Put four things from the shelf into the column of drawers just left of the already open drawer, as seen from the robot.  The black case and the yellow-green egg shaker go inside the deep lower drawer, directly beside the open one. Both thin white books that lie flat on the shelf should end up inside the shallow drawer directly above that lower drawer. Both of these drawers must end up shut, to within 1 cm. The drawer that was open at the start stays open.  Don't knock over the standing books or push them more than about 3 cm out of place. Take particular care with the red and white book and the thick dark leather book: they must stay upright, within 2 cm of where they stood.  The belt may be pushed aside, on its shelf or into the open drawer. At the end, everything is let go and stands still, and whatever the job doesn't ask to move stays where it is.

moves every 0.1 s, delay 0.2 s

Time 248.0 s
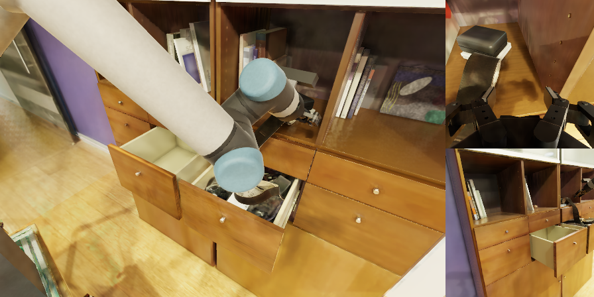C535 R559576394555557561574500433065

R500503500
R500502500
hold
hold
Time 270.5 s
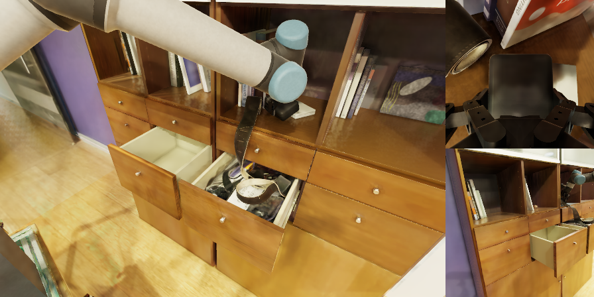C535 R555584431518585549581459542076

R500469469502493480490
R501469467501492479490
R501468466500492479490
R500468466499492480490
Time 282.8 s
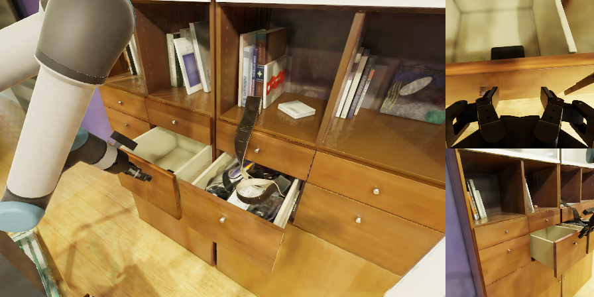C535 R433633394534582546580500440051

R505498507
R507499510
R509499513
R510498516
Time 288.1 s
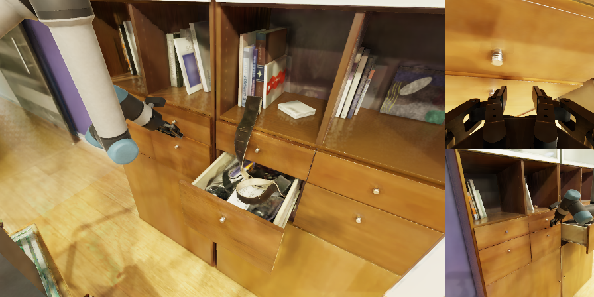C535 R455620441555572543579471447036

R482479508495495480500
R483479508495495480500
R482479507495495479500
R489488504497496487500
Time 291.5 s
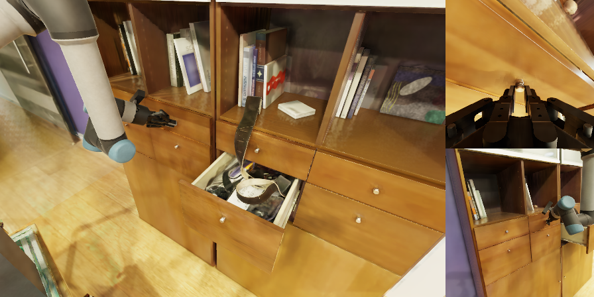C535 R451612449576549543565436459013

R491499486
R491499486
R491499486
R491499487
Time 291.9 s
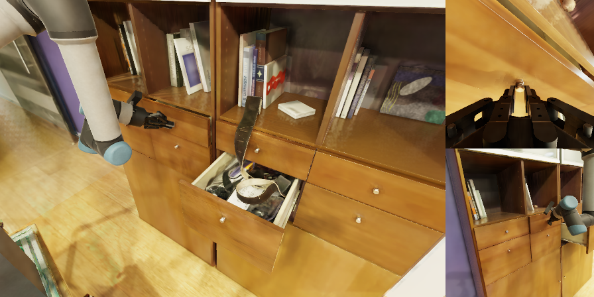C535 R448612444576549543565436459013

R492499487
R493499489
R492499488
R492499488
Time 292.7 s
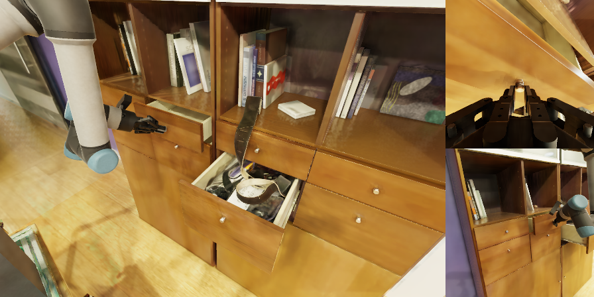C535 R443611435576550543565436459013

R491499486
R493499489
R493499489
R492500488
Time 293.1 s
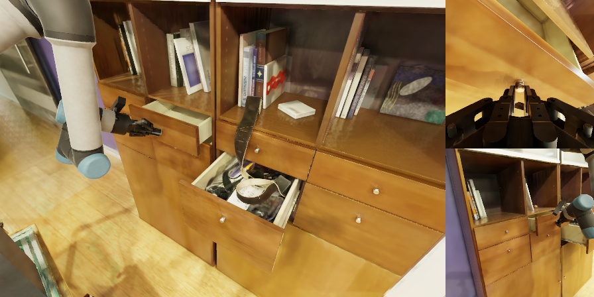C535 R439611430576550543565436459013

R491500486
R491500486
R491500486
R491500486
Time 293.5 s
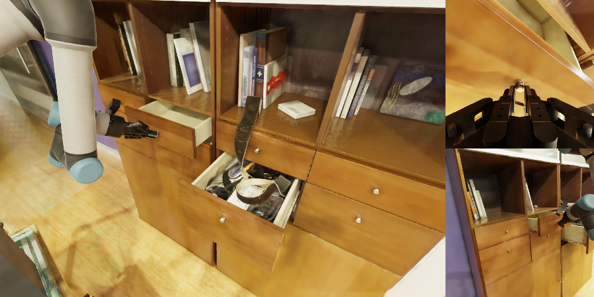C535 R437611426576549543565436459013

R491500486
R492500488499499500490
R492500488
R492500487
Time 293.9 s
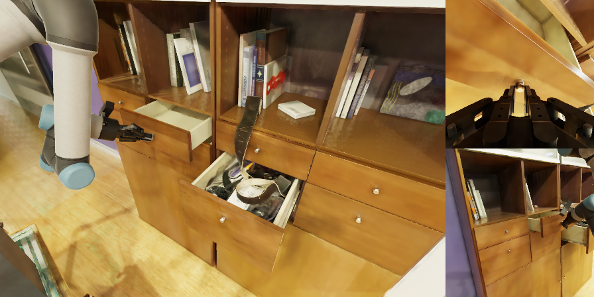C535 R433611421576550543565436459013

R491500486
R491500486
R491500486
R491500486
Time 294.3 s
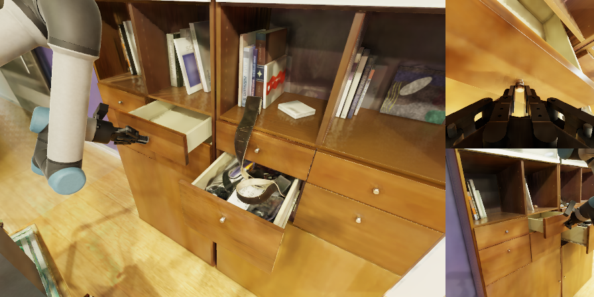C535 R431611416575550543565435460013

R491500486
R492500488
R493500489
R494500490
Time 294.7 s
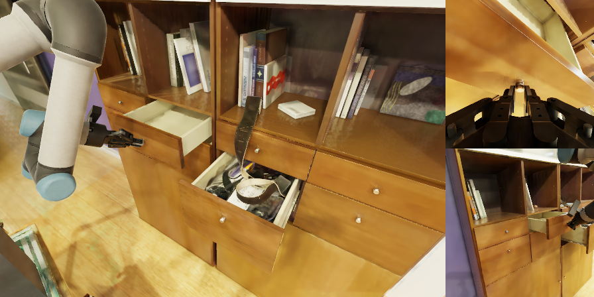C535 R427611411575550543565435460013

R494500490
R494500491
R495500492
R495500492
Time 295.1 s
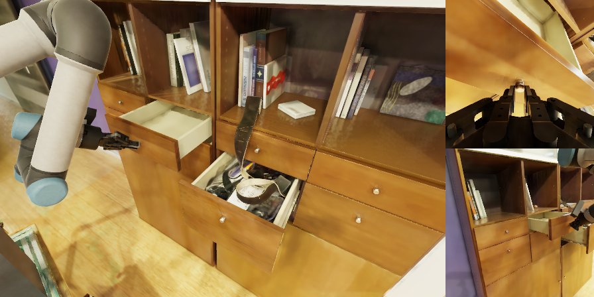C535 R425611408575550543565435460013

R496500493
R496500494
R497501495
R497501495
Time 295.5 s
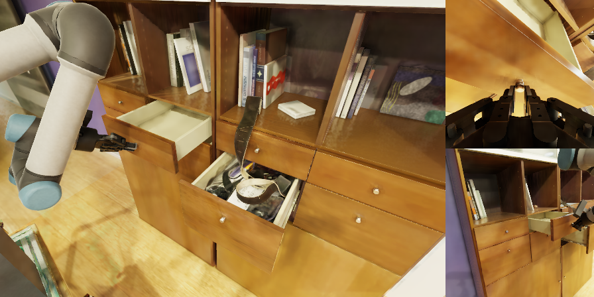C535 R424611405575550543565435460013

R497500495
R497500495
R497501495
R498501496
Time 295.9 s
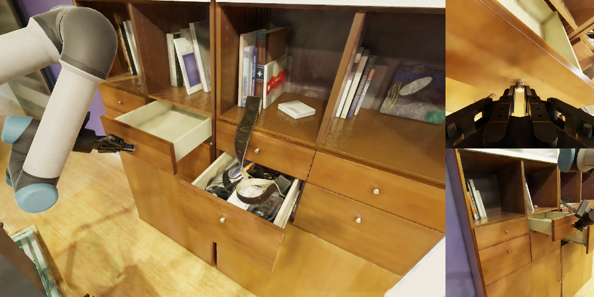C535 R423611404575550543565435460013

R498501497
R498501497
R498501496
R498501496
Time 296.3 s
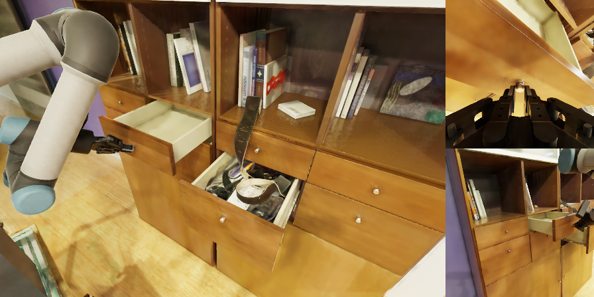C535 R422611403575550543565435460013

R498501497
R498501497
R498501496
R498501496
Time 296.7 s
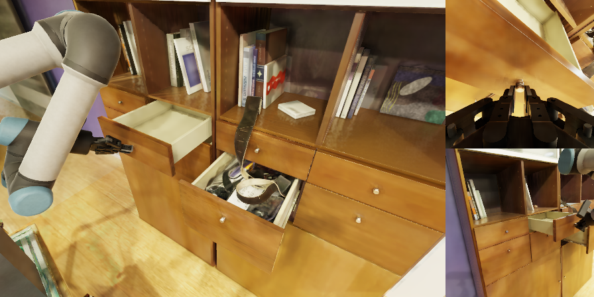C535 R422611402575550543565435460013

R498501497
R498501497
R498501497
R498501498
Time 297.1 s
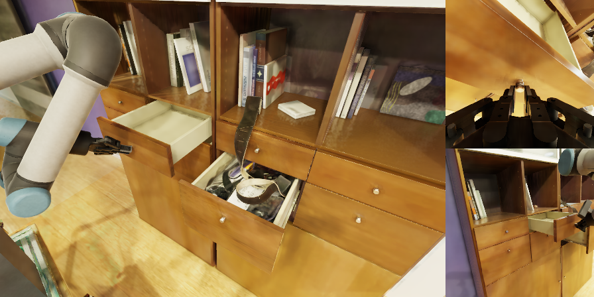C535 R421611401575549543565435460013

R499501499
hold
hold
R499501499500500500521
R499501499500500500521
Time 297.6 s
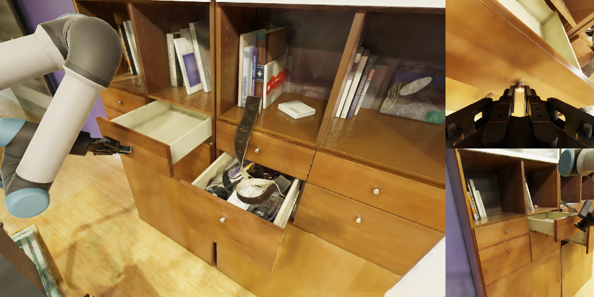C535 R421611401575550543565435460013

R499501499500500500521
R500500500500500501513
hold
hold
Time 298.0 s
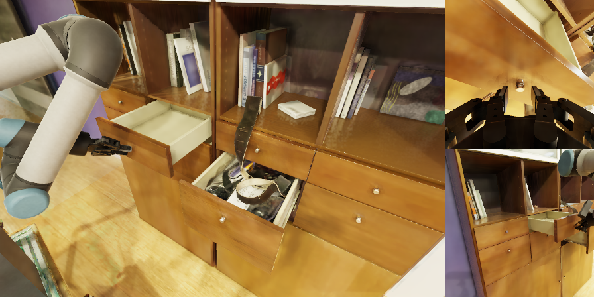C535 R421612400575550543565435460033

hold
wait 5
R491484501
R482469501
R485449501
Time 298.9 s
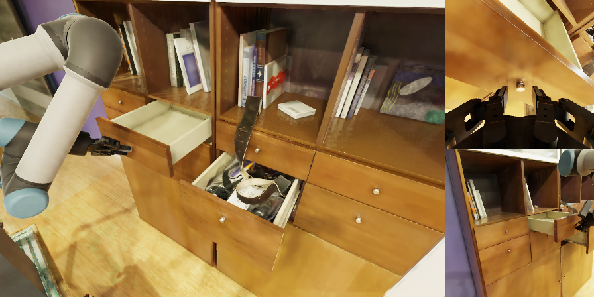C535 R420611400575550543566436460034

R496441501
R514438500502500502500
R525443499504501505500
R541452496506502509500
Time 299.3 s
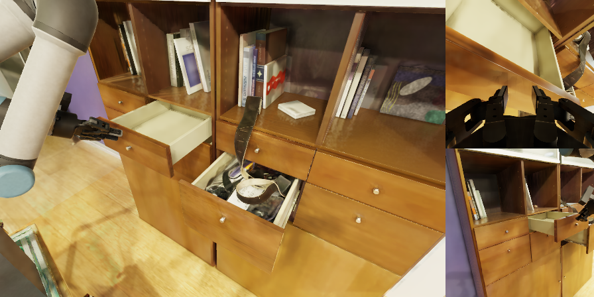C535 R417594401575550543566436460034

R549459496506503510500
R555464495507503511500
R555465496507503511500
R556466496508503512500
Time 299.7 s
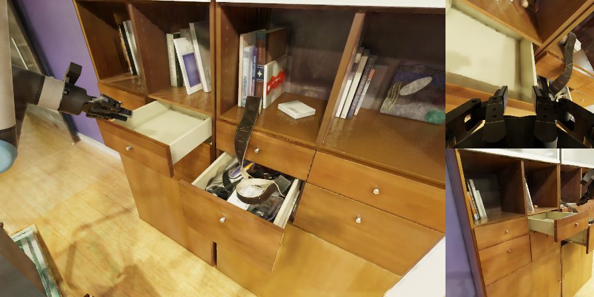C535 R431577399570555545571447454034

R556465497508503511500
R556465496508503511500
R555465496507503511500
R556465496507503512500
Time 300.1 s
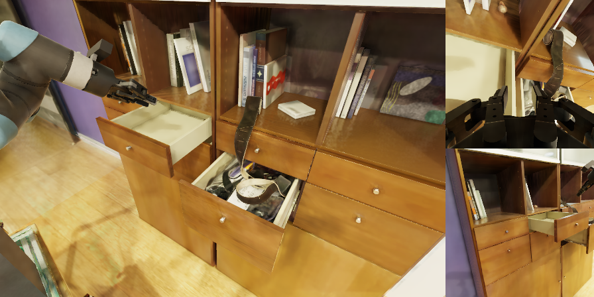C535 R454563397563561549576465446034

R556465496507503512500
R536478497505502507500
R515490499502501502500
hold
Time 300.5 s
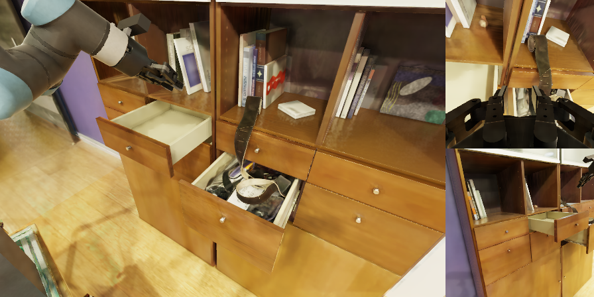C535 R471553395556565552578479441034

hold
hold
hold
R503500502
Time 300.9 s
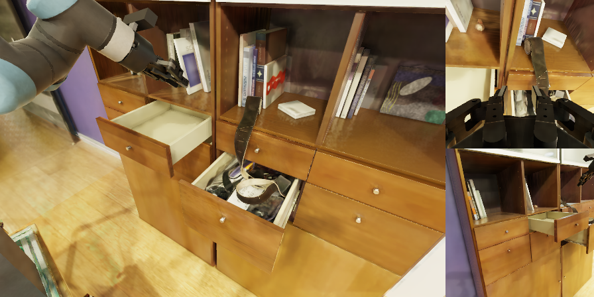C535 R473551395556564552578480440034

R511499504501499500500
R523498509
R535497513502499501500
R546498518503499501500
R555500521504499501500
R562502525504499501500
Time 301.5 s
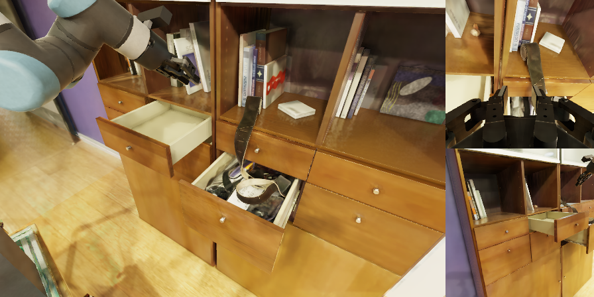C535 R483550398556563554578481441034

R568504528504498501500
R572508531504498501500
R574512533505498502500
R573516535505498502500
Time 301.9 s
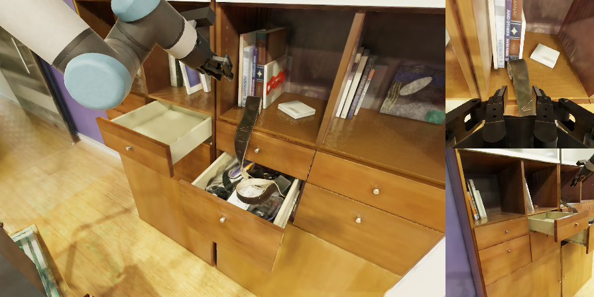C535 R506550406554561558579485441034

R571519535505498502500
R568523535505497502500
R565526535505497502500
R559529534505497502500
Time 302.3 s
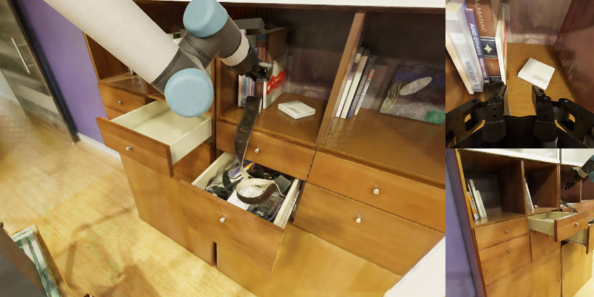C535 R534554418552557563581489442034

R553531532505498502500
R545533530505498502500
R539533528504498502500
R532532525503498502500
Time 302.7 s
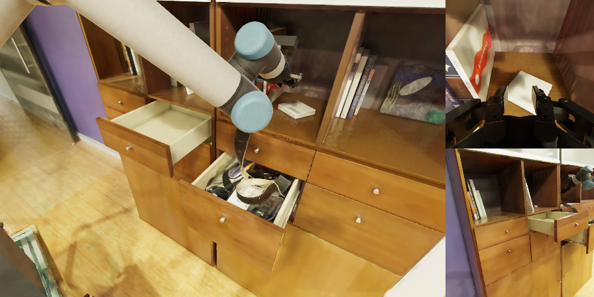C535 R556564429550554568583494444034

R526530522503498502500
R520527519503498502500
R514523515502498502500
R509518511
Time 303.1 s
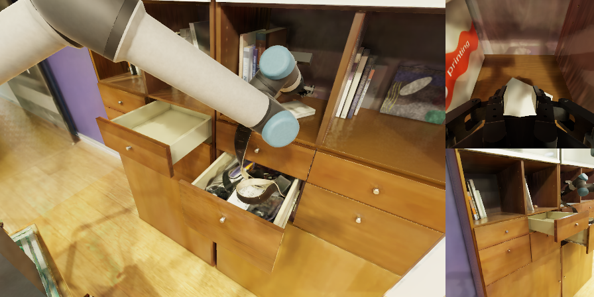C535 R569573437548551572584498446034

R504513507501499501500
R501508504
R499506502
R499504501
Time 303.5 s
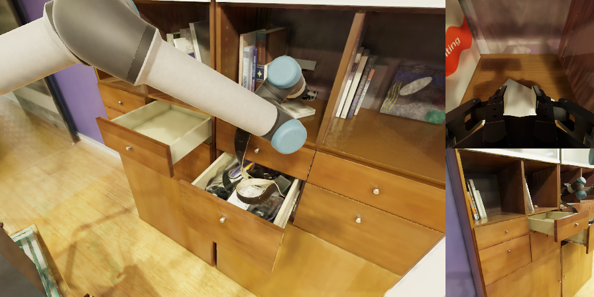C535 R572578440546550573585500447034

R499504501
R499504501
R499503501
R500502501
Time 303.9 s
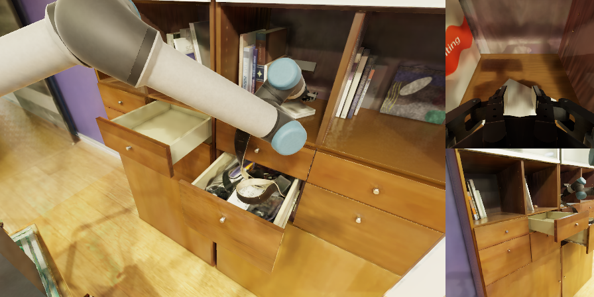C535 R572578440546550573585500447034

hold
hold
hold
hold
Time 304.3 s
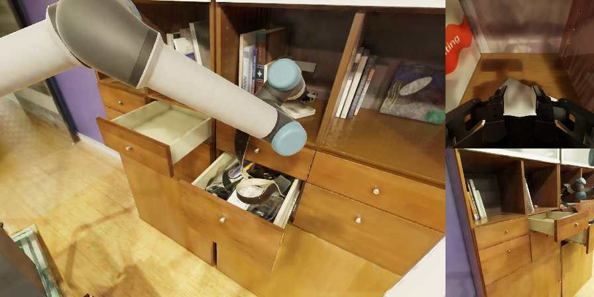C535 R572579441546550573585500447034

R502503505500500500466
R506505509500500500466
R508506512500500500467
R508505511500500500481
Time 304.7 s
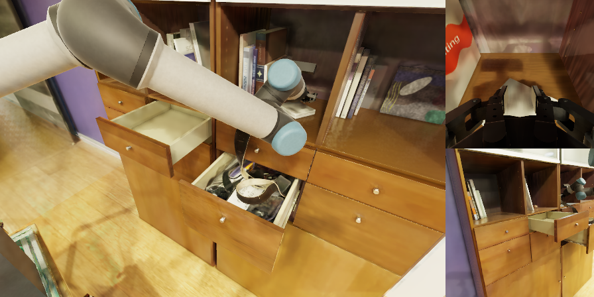C535 R573579442546550574585500447026

R507505510500500500495
R506504508
R505505506
R504506503
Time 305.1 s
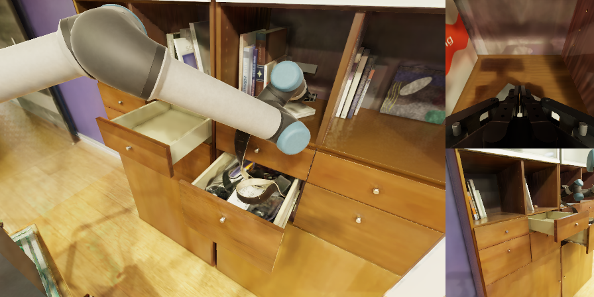C535 R576582446545550574585500447001

R501506500
R499504498
R497502498
R498499497
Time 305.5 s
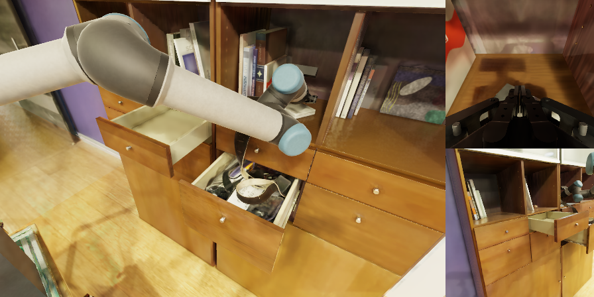C535 R576584447545550574585501447001

R498500497
R498500497
R497500496
R496500495
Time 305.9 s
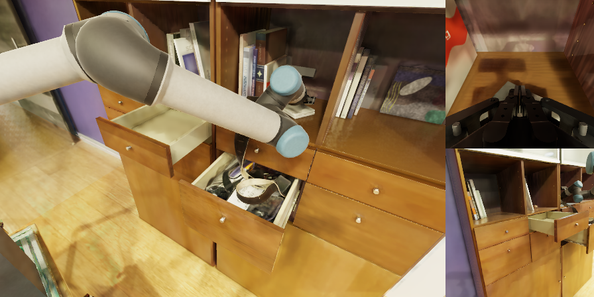C535 R575584446545550574585500447001

R497500494
R498500494
R498500494
R498500494
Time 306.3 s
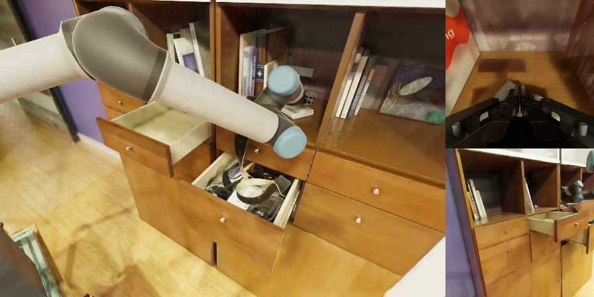C535 R574584446545550574585500448001

R498500494
R499500495
R499500495
R499500495
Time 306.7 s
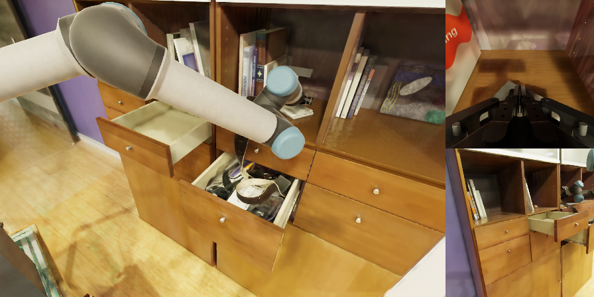C535 R573584445545550574585500448001

R499500494
R499500494
R500500495
R500500495
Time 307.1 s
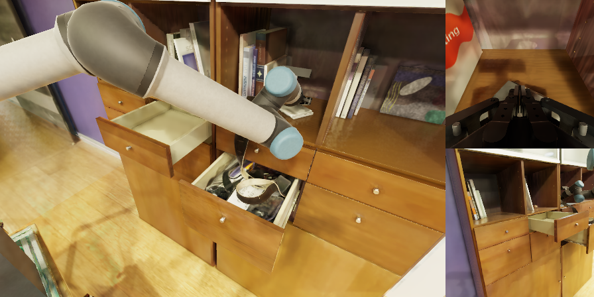C535 R572584445545550574585500448001

R500500495
R499500494
R500500494
R500500494
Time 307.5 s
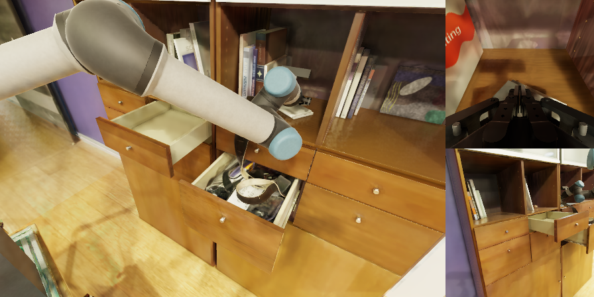C535 R571584444545550574585500448001

R500500495
R500500495
R501500496
R502500496
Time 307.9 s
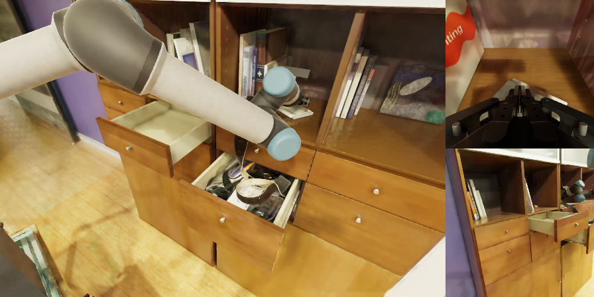C535 R570584444545550574585500448001

R502500496
R502500496
R502500496
R502500496
R502500496
R502496496
R502492496
R505484497496507503499
R509477498493512506499
R508480498494511505499
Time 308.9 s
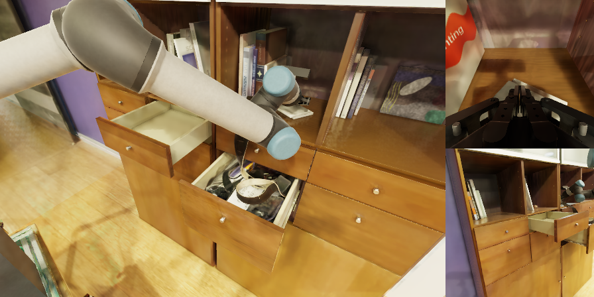C535 R570583443545551573585501447001

R504487498498504502499
R501493499
R501492499
R502492498
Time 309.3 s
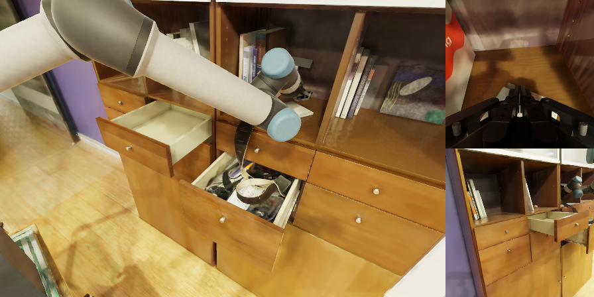C535 R572580443549557566579502439001

R502492498
R502495499
R502497499
R501498499
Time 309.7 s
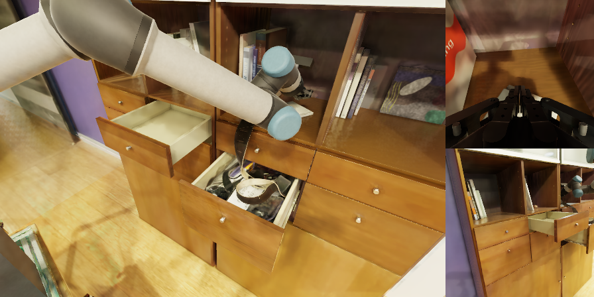C535 R572578443549557566579502439001

hold
hold
R504501500499502501499
R511504503497506504499
R520509507494512508499
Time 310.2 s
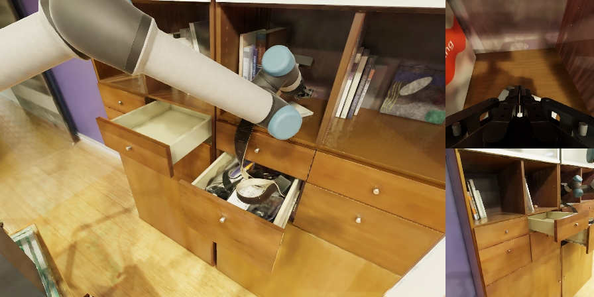C535 R572578443549557566579502439001

R523514511491516512499
R521516511489519513499
R514514509488519512499
R507512507488518510499
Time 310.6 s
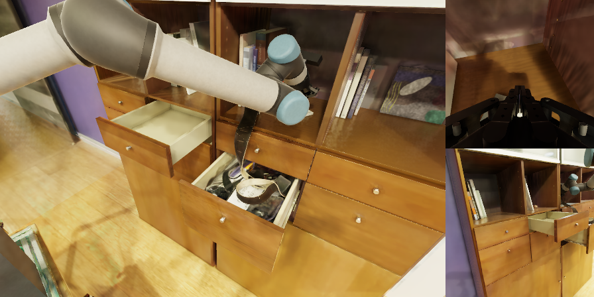C535 R580579444552567553568504427001

R502509504490515508499
R499508503494510505499
R497509502497504503499
R496509503
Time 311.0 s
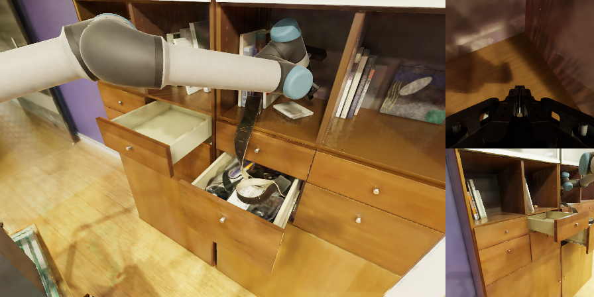C535 R584580446553579532550501414001

R497509503
R497509503
R497508503
R498506502
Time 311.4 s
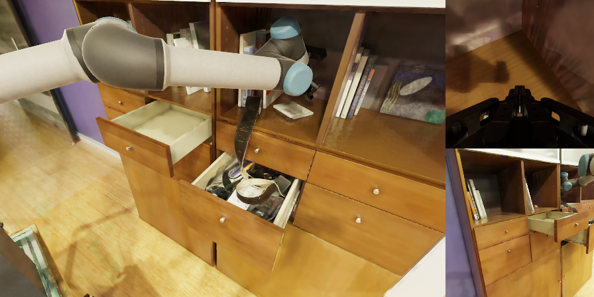C535 R583580446553580529548500413001

R499503501
R499502501
hold
R500498501
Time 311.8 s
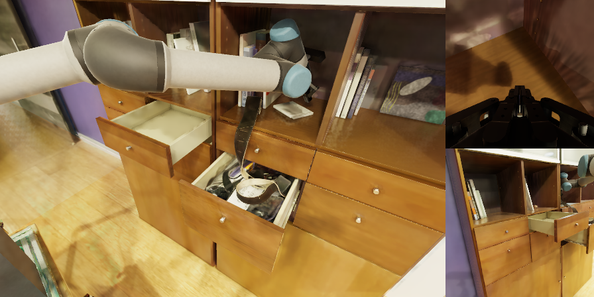C535 R583582446552580529549500413001

hold
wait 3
R500501501500500500540
R500504502500500500540
R500506503500500500540
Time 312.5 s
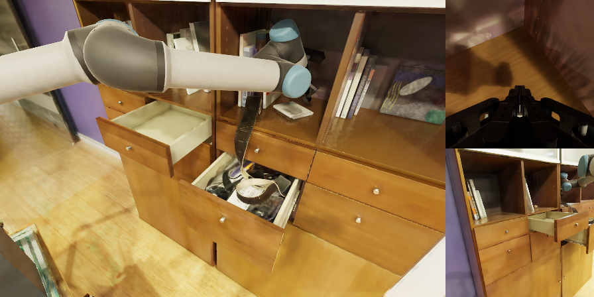C535 R583582446552580529549500413001

R500508503500500500540
R500508503500500500530
R500509503500500500519
R500509502500500500507
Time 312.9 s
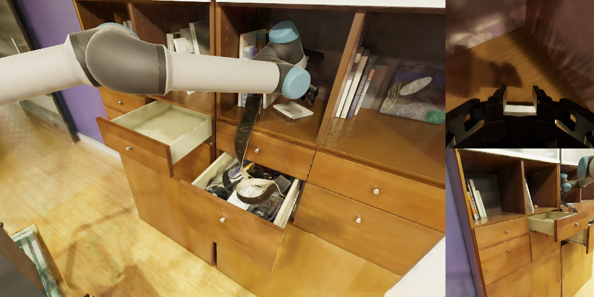C535 R583583447552580529549500413041

R500509501
R500509500
R501509500
R501510500
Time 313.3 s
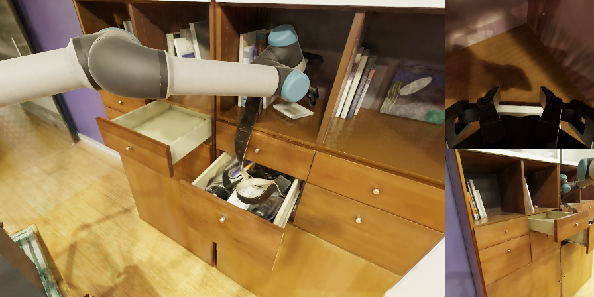C535 R583586448552580529549500413054

R501510500
R498507499
R497504498
R496501498499500501500
